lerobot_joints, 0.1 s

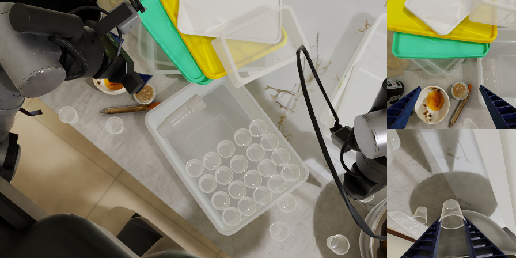R joints -82 -42 71 -73 -75 100 -106, 418 -234 95, -9 -28 -96, 92 -40 3, 39. L joints -3 38 27 -139 52 102 87, 340 326 166, 55 -13 -82, -25 -97 -2, 103. Camera 173 41 821, 18 14 -97, 61 -80 0
{"right_j1.pos": -81.7, "right_j2.pos": -42.1, "right_j3.pos": 70.7, "right_j4.pos": -73.3, "right_j5.pos": -74.8, "right_j6.pos": 99.9, "right_j7.pos": -106.4, "right_grip.pos": 38, "left_j1.pos": -2.5, "left_j2.pos": 38.0, "left_j3.pos": 26.9, "left_j4.pos": -139.5, "left_j5.pos": 52.3, "left_j6.pos": 102.0, "left_j7.pos": 86.7, "left_grip.pos": 100}

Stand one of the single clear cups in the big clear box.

{"right_j1.pos": -86.6, "right_j2.pos": -39.7, "right_j3.pos": 74.7, "right_j4.pos": -68.5, "right_j5.pos": -81.9, "right_j6.pos": 99.7, "right_j7.pos": -98.1, "right_grip.pos": 35, "left_j1.pos": -2.5, "left_j2.pos": 38.0, "left_j3.pos": 26.9, "left_j4.pos": -139.5, "left_j5.pos": 52.3, "left_j6.pos": 102.0, "left_j7.pos": 86.7, "left_grip.pos": 100}
